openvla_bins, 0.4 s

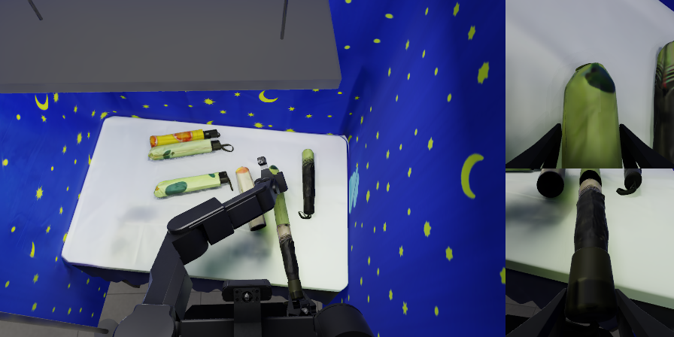R 142 411 1201, -14 -61 78, 99 -13 8, 43. L 80 47 1369, 22 -15 96, 92 -29 -26, 53. Camera 1287, 1 -44 -90

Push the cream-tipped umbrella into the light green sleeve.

123 89 148 127 128 128 0 128 129 128 127 128 128 124
